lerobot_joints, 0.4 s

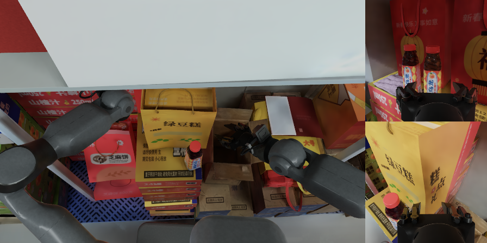R joints 80 31 -112 124 112 -26 8, 491 -80 66, 52 51 -68, 72 -69 3, 52. L joints 122 45 -80 -91 -121 -12 -69, 720 417 162, 80 57 -21, 58 -82 -1, 89. Camera 33 57 1077, 43 0 -90, 4 -100 2
{"right_j1.pos": 80.1, "right_j2.pos": 31.4, "right_j3.pos": -111.9, "right_j4.pos": 124.3, "right_j5.pos": 111.7, "right_j6.pos": -25.8, "right_j7.pos": 8.0, "right_grip.pos": 58, "left_j1.pos": 122.5, "left_j2.pos": 44.5, "left_j3.pos": -79.9, "left_j4.pos": -91.3, "left_j5.pos": -120.6, "left_j6.pos": -12.0, "left_j7.pos": -68.9, "left_grip.pos": 99}

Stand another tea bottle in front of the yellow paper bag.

{"right_j1.pos": 80.1, "right_j2.pos": 31.4, "right_j3.pos": -111.9, "right_j4.pos": 124.3, "right_j5.pos": 111.7, "right_j6.pos": -25.8, "right_j7.pos": 8.0, "right_grip.pos": 58, "left_j1.pos": 125.0, "left_j2.pos": 46.0, "left_j3.pos": -80.0, "left_j4.pos": -84.2, "left_j5.pos": -121.2, "left_j6.pos": -10.9, "left_j7.pos": -63.6, "left_grip.pos": 100}
